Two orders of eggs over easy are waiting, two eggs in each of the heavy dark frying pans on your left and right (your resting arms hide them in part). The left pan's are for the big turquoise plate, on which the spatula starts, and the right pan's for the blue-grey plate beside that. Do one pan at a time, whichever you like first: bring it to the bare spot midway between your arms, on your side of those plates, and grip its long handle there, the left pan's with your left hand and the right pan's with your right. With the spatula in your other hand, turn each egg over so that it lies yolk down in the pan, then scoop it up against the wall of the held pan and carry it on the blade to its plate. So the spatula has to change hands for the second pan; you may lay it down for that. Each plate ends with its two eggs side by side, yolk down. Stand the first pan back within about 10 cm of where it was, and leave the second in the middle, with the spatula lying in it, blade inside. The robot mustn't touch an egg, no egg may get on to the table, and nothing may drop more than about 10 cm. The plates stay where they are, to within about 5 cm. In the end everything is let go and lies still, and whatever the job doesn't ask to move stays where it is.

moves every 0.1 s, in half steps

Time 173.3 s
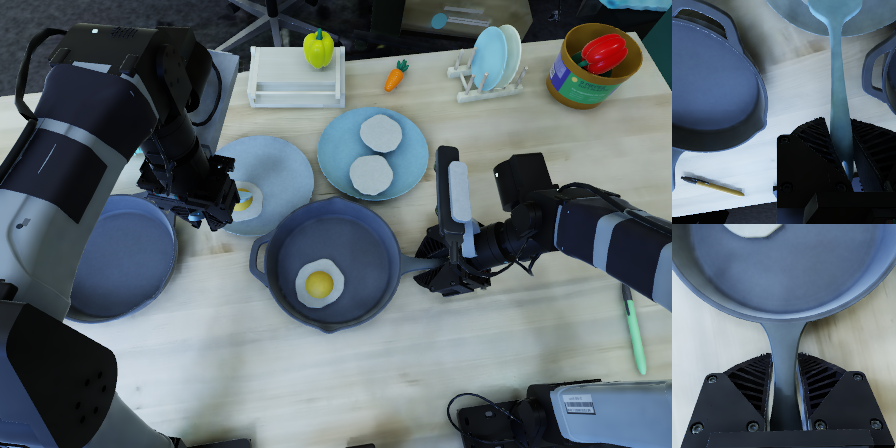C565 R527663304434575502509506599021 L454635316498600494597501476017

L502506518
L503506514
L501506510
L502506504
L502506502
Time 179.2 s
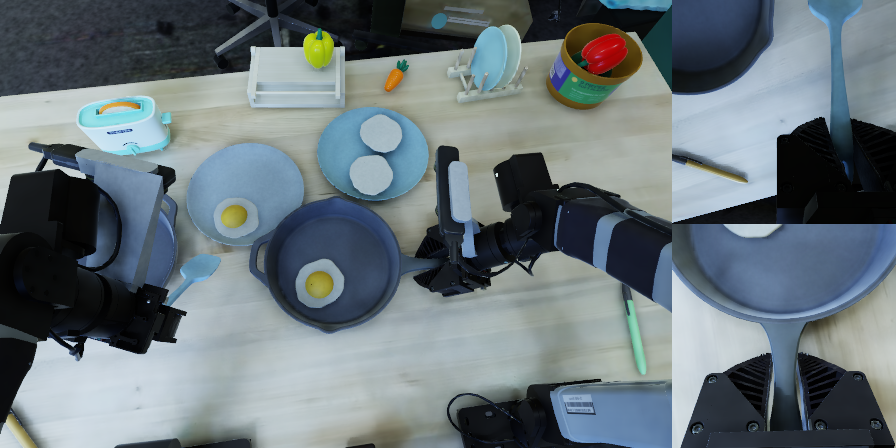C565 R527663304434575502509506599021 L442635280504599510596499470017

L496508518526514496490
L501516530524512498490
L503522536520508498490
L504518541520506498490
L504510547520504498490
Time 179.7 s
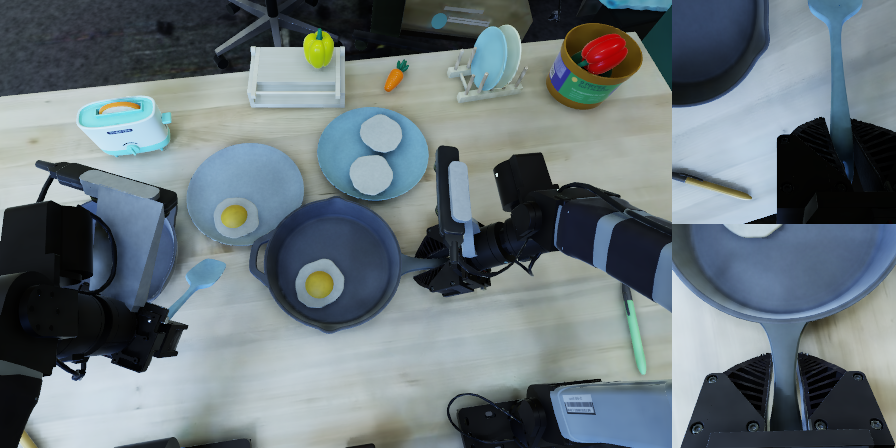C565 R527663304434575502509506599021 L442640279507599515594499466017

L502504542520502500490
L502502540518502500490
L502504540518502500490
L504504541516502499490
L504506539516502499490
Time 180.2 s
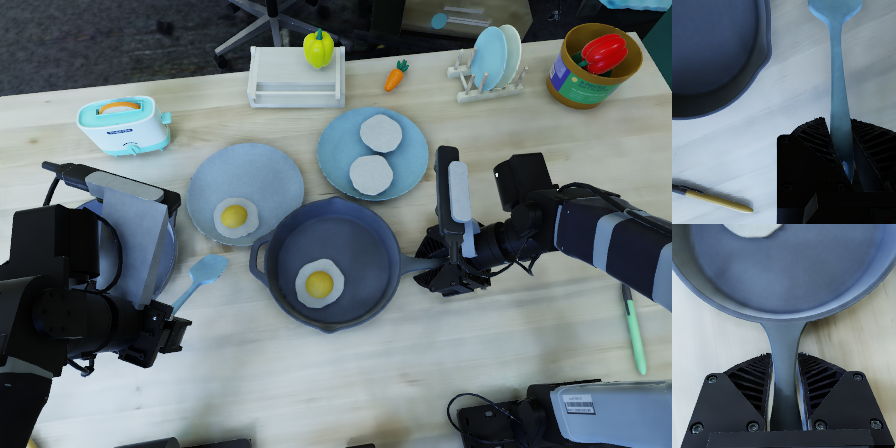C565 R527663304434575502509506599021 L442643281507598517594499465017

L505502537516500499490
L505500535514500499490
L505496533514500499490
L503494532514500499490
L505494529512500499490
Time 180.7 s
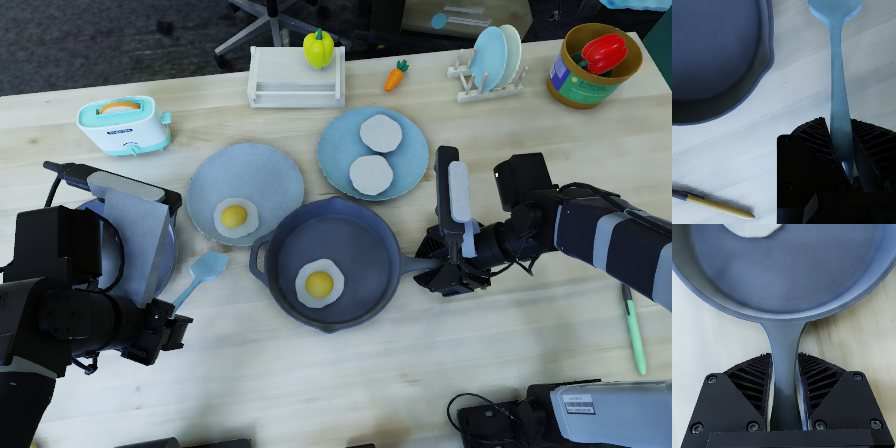C565 R527663304434575502509506599021 L442644282507598519594500465017

L505494529512500499490
L504494524510500499490
L502496518508500499490
L501498510
hold
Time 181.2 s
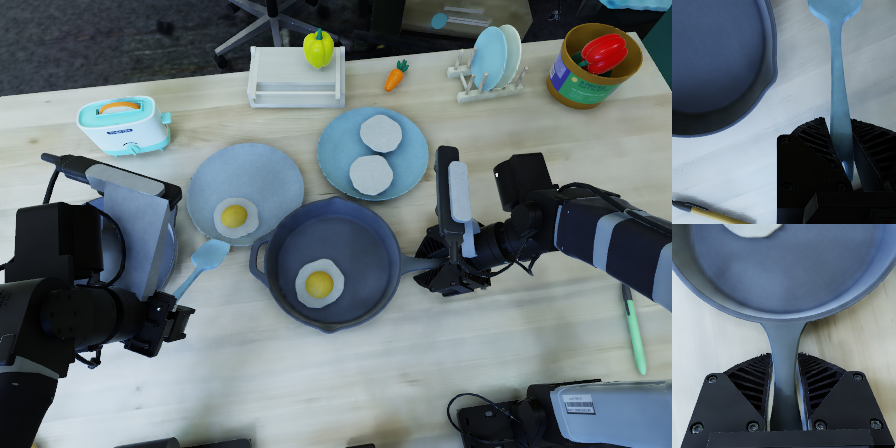C565 R527663304434575502509506599021 L442643286507597524594502465017

hold
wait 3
L500502500
L502506502
L502508504498500502490
L501510508
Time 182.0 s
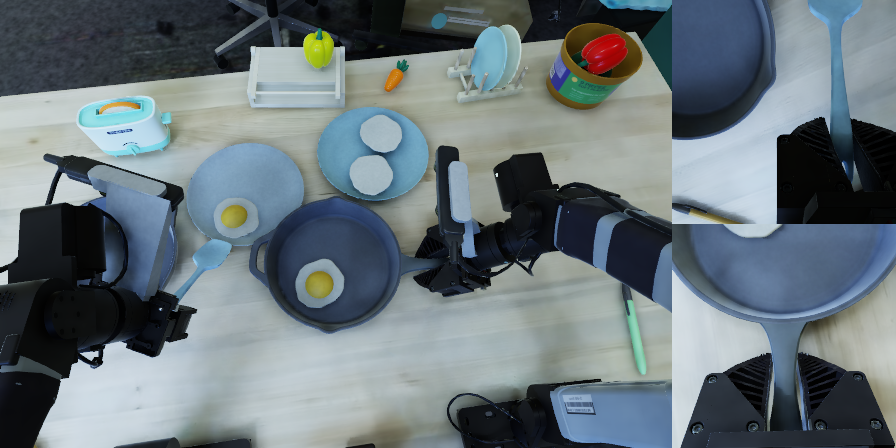C565 R527663304434575502509506599021 L443644286508597524594501465017

L501510512
L499514516500500502490
L500516518502500502490
L500516520504500500490
L500516520506498501490
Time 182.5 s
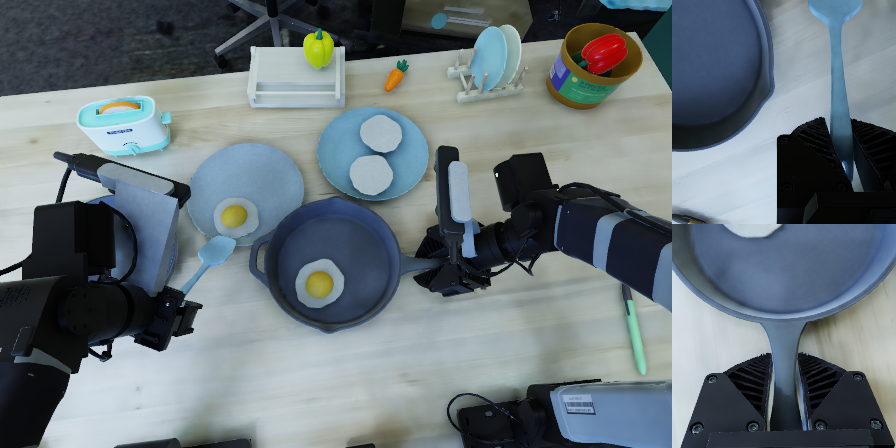C565 R527663304434575502509506599021 L444646288508596525593502464017

L500516522506498501490
L502516520506498499490
L502516520506500499490
L501514516
L503514516506500499490
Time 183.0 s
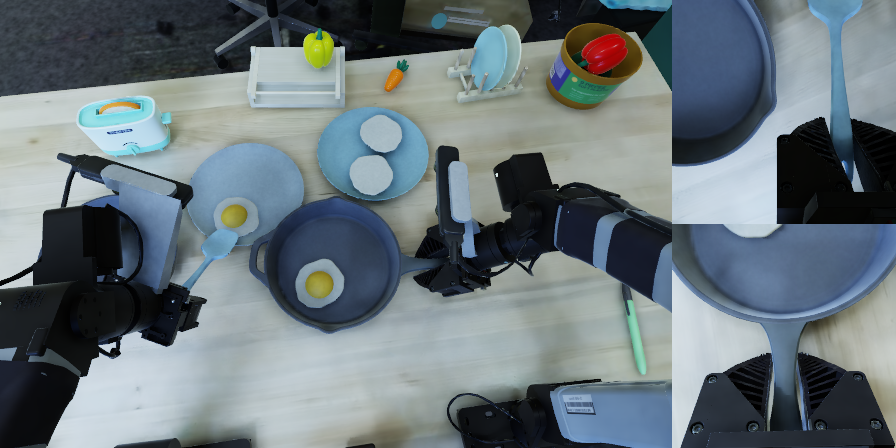C565 R527663304434575502509506599021 L444648291509595529594502465017

L503514516506500499490
L503514516506500499490
L501508512
L499506508
L500504504
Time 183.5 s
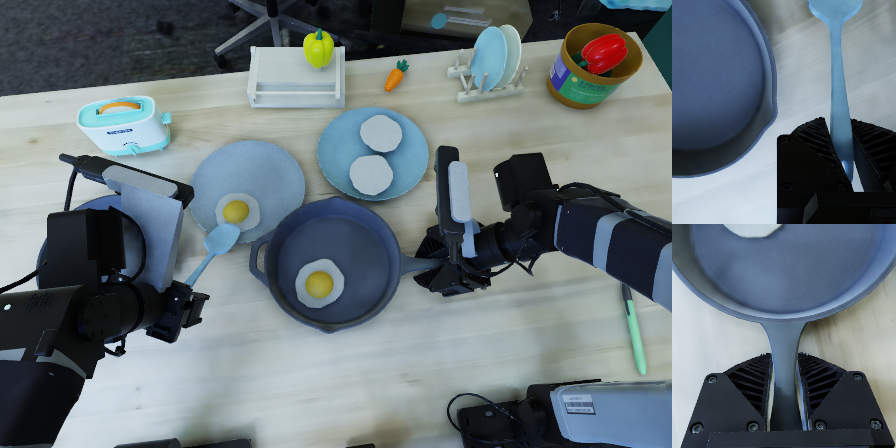C565 R527663304434575502509506599021 L445650293509594532594503465017

L500504502
L500504502
L500504502
hold
hold
L498488498494500501490
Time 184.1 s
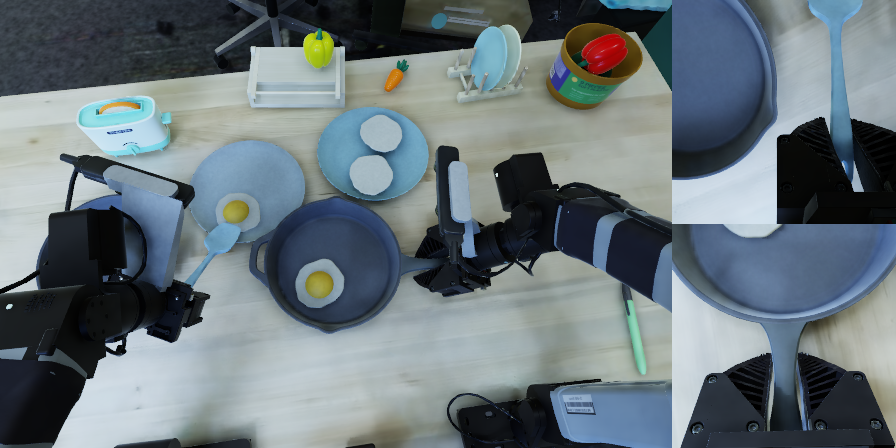C565 R527663304434575502509506599021 L445650293510594532594503465017

L497474494490500503490
L495460487486500505490
L492452477481500506490
L487454467479498508490
L482462456477498512490
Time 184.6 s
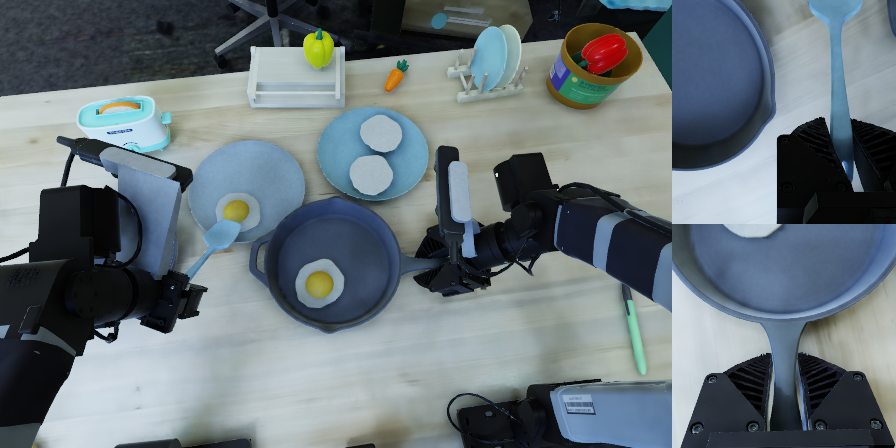C565 R527663304434575502509506599021 L445644293510596527593501464017

L480472454475498512490
L480478456477498512490
L483486468481498510490
L486492481487498511490
L489496489489498509490
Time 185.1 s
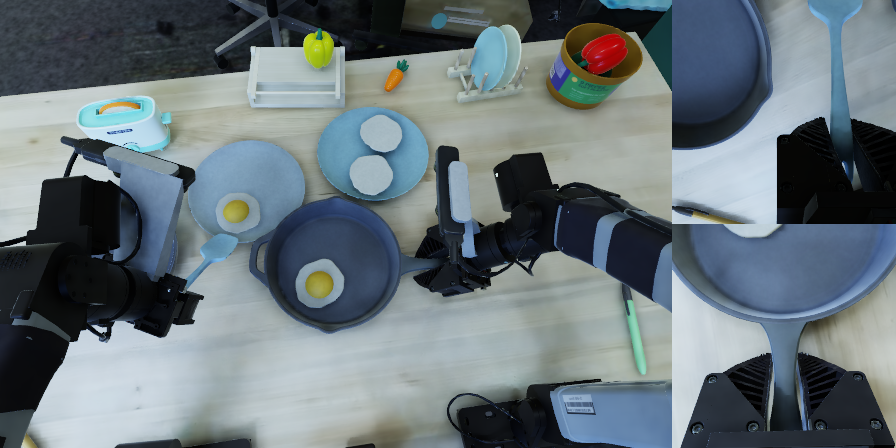C565 R527663304434575502509506599021 L445643289508598518593499464017

L488496495491498509490
L488496499493498507490
L488498501493498507490
L488496499495498508490
L486494499497498508490
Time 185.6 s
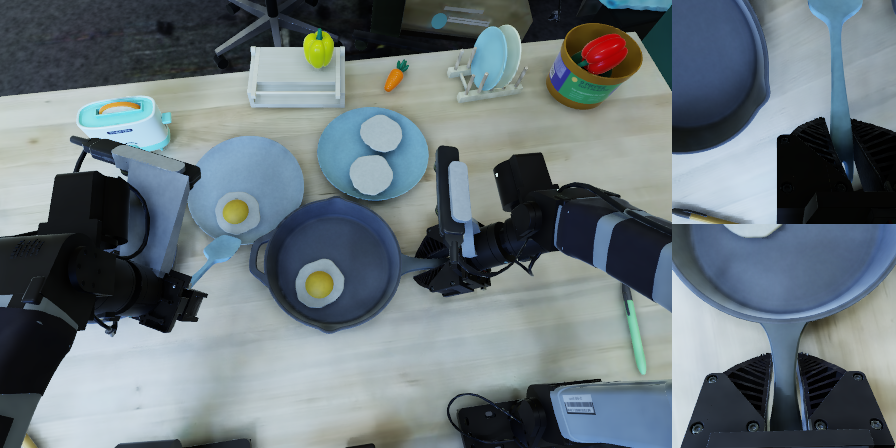C565 R527663304434575502509506599021 L445645290508598516593498464017

L486490497497500508490
L486492495495500508490
L487492493495498508490
L487492493495498508490
L487492493495498508490
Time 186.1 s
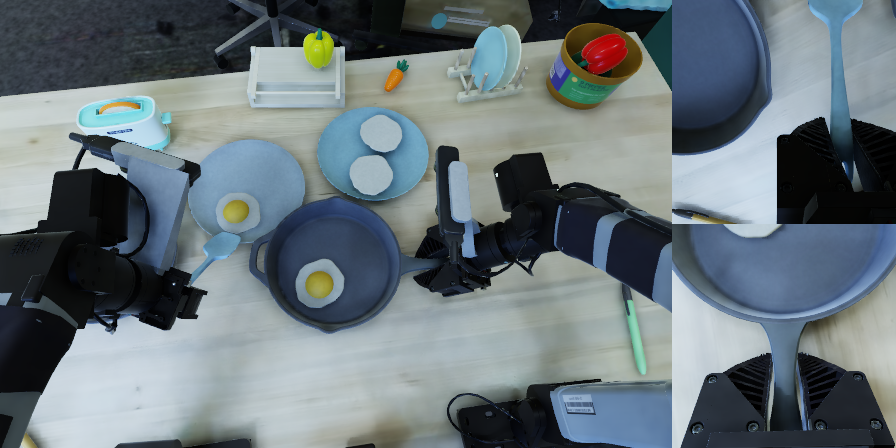C565 R527663304434575502509506599021 L445644291507598517593500464017

L487494489495498508490
L493498489496500504490
L495498489
L499500490
L499500492
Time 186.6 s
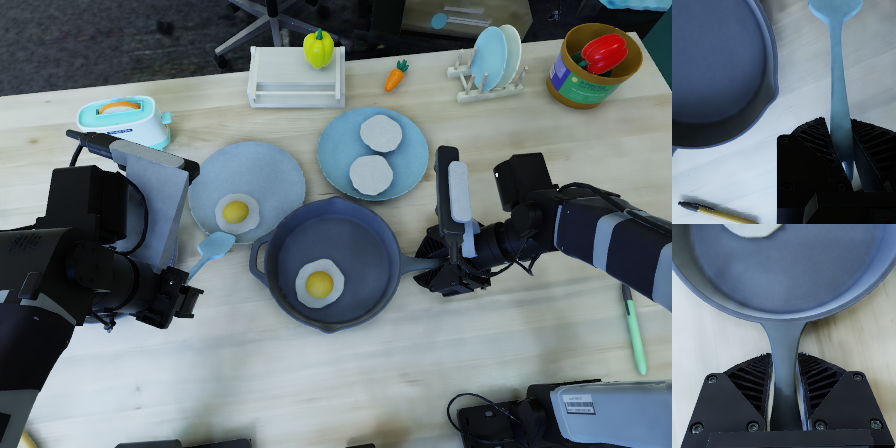C565 R527663304434575502509506599021 L444643291505598517593502464017

L501500492
L499500494
L501500494
L500500496
hold
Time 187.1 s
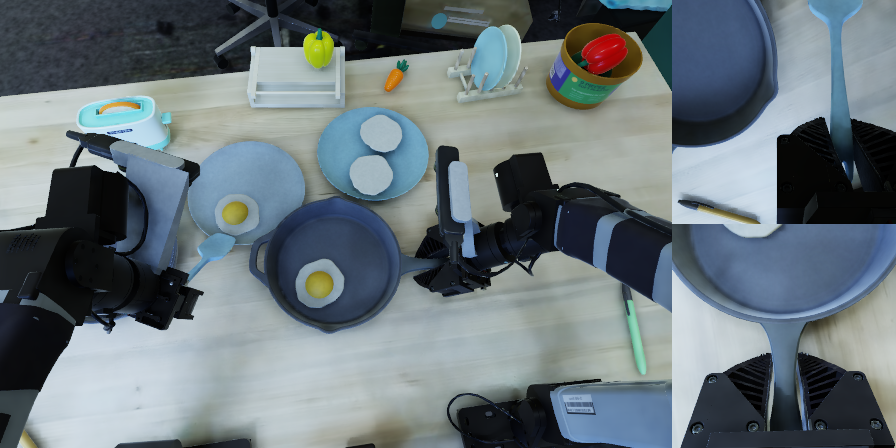C565 R527663304434575502509506599021 L444644290505599516593501464017

hold
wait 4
L501504506504500500490
L503510510506500499490
L504516516508500499490
L504520522512500497490
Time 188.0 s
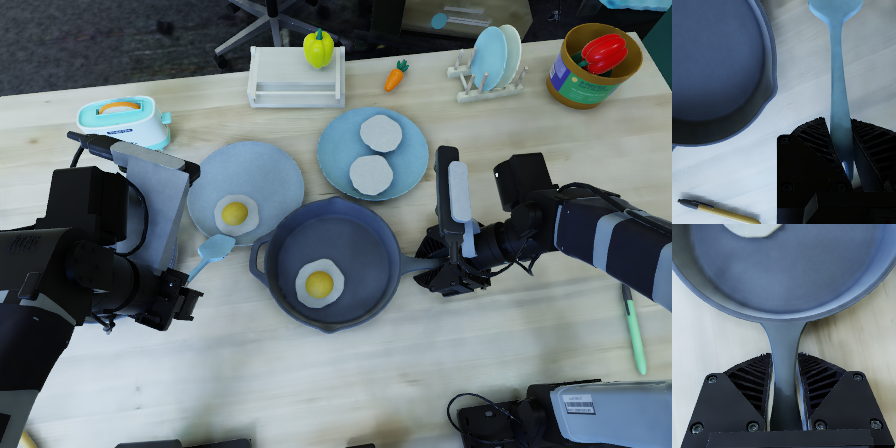C565 R527663304434575502509506599021 L444644290505599516593501464017

L506526523514500495490
L506526527516500496490
L505522529516500496490
L507522531518500496490
L509522533519500494490
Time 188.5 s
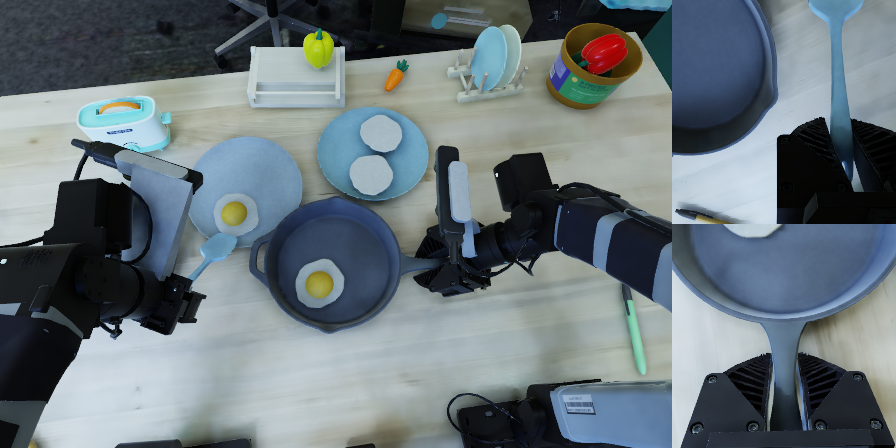C565 R527663304434575502509506599021 L444647291504598519593503464017

L509522535519500494490
L509516535517498494490
L509512535517500494490
L509508533515500493490
L509506531515498493490
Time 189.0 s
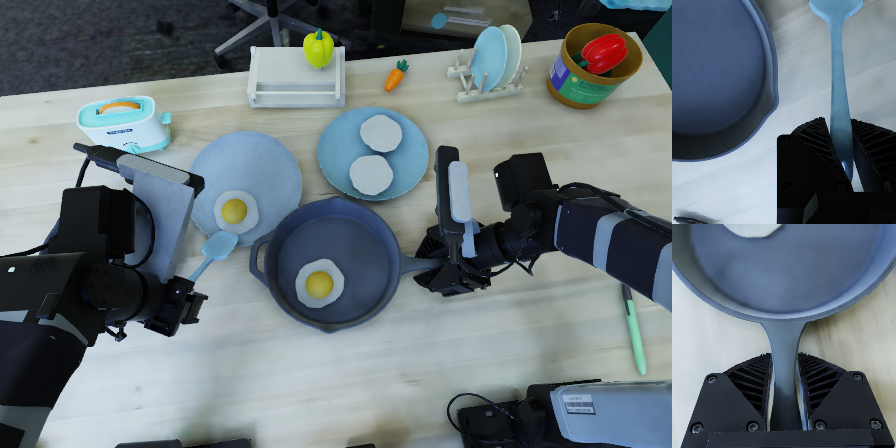C565 R527663304434575502509506599021 L444649291504598521593504464017

L509506529513500493490
L509506529513498493490
L508504527513498493490
L508502525511498495490
L504498520508500497490
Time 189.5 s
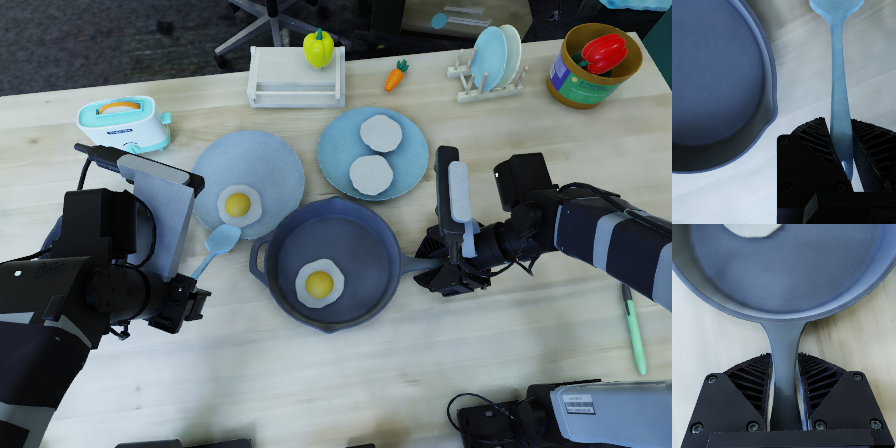C565 R527663304434575502509506599021 L445650294507597525593503464017

L503496514506500499490
L499498506
hold
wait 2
R500492502500500498490 L498480498
R500486504501500494490 L496462496
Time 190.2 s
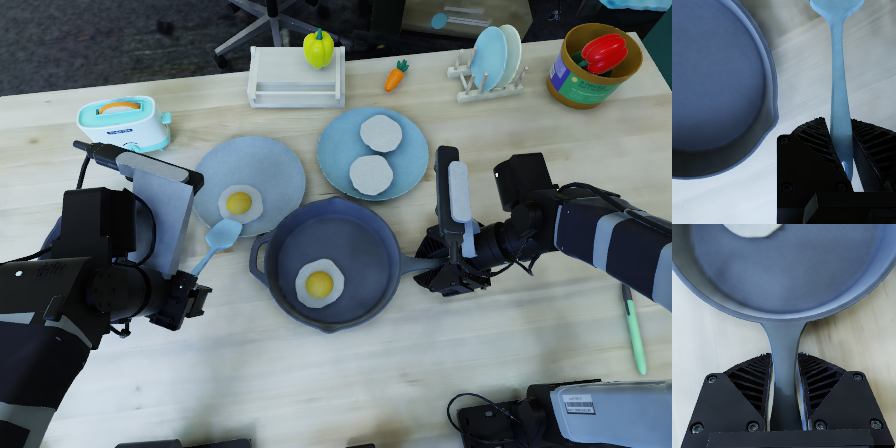C565 R527663304434575502509506599021 L445649295507596526593503464017

R501480506501500492490 L488450499500504500490
R501476510501500490490 L480442502500512502490
R501474510501500490490 L464452515500526504490
R503474512501500490490 L456470520497542506490
R505478514501498492490 L451484528493554507490
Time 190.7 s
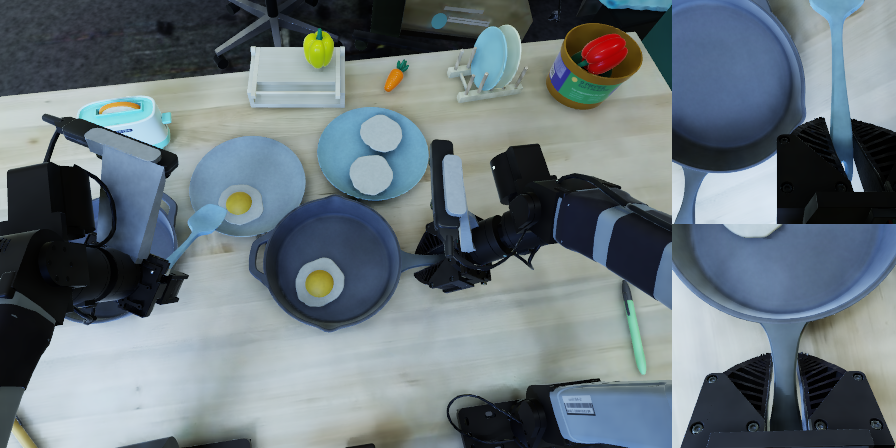C565 R527661305437578500508506600021 L437643299508596527591505458017

R506480517503496492490 L455488534493560507490
R508484521503496494490 L460482544497566508490
R506488525502492496490 L462480547497566506490
R506490527502490498490 L463480549497566506490
R504492526502490500490 L466484547495566506490
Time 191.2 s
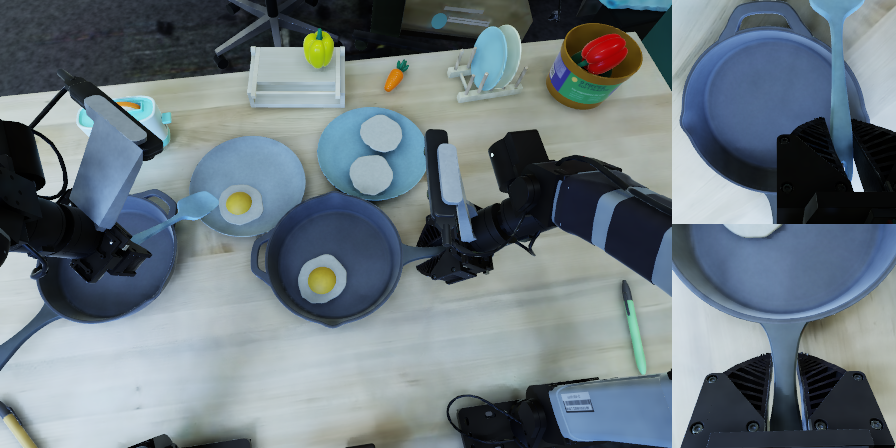C565 R528659307440580498505506600021 L426642310510597523572509431017

R506494525502490500490 L469486547496566504490
R508494525502490500490 L471486548494564503490
R508500519502492504490 L476486546494564503490
R509508513501496506490 L480486546492562503490
R507512507499498508490 L486488543490562503490
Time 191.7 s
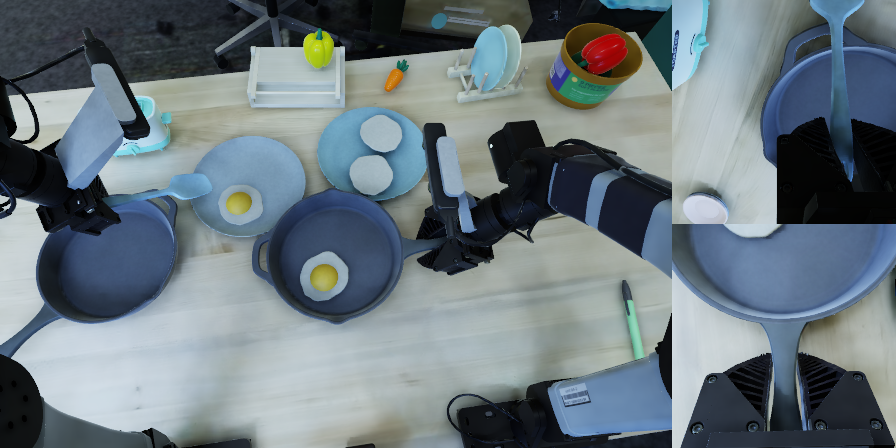C565 R528660310439579496500505600021 L417640324512597521544514411017

R505514507501498510490 L488490543488562501490
R503518506501498510490 L492494539488560501490
R504520504501500512490 L496496538486560501490
R502516502501500510490 L503498528484556501490
R502512500499500508490 L510502521482552500490
